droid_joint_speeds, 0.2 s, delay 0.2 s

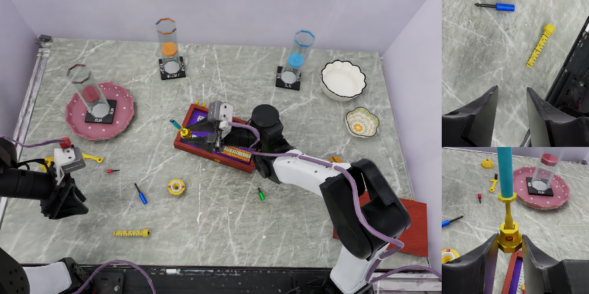R joints 32 112 57 50 -53 -13, 347 61 152, 10 99 -4, 98 -9 16, 26. L joints 28 84 56 -83 43 87, 182 300 112, 10 -72 -69, -80 -47 37, 34. Camera 11 12 851, 40 -4 -92, 1 -100 5

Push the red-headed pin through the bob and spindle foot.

[0.00, 0.00, 0.00, 0.00, 0.00, 0.00, 0.88, -0.39, 0.58, 0.33, 0.64, -0.01, 0.11, 0.61]
